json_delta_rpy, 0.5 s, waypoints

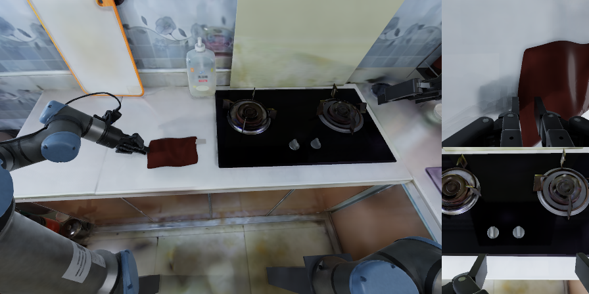R 379 -449 374, 48 0 -88, 0 -100 0, 88. L 480 256 19, 3 -62 -79, 3 -79 62, 18. Camera 69 -3 701, 52 -6 -85, -6 -100 3

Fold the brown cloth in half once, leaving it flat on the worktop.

{"left": {"position": {"x": 1.0, "y": -1.5, "z": 0.1}, "rotation": {"roll": 0.0, "pitch": 0.0, "yaw": -0.1}, "grip": 0.20}}
